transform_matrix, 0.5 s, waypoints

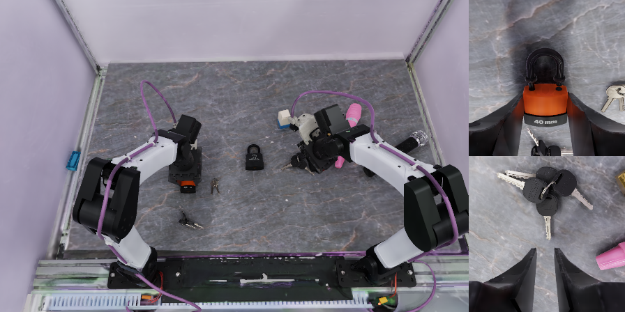R 298 -167 63, 32 29 -90, 67 -75 -1, 19. L 271 205 21, 20 1 -98, 1 -100 -1, 42. Camera -160 37 979, 47 3 -88, 0 -100 -3
right matrix: 0.674 0.665 0.320 0.298 0.597 -0.746 0.294 -0.167 0.435 -0.007 -0.901 0.063; gripper: 0.019
left matrix: 0.979 0.006 0.202 0.271 0.005 -1.000 0.006 0.205 0.202 -0.005 -0.979 0.021; gripper: 0.042

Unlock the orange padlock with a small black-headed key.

right matrix: 0.654 0.690 0.311 0.300 0.619 -0.724 0.305 -0.167 0.436 -0.008 -0.900 0.047; gripper: 0.018
left matrix: 0.979 0.014 0.204 0.271 0.013 -1.000 0.006 0.205 0.204 -0.003 -0.979 0.021; gripper: 0.061
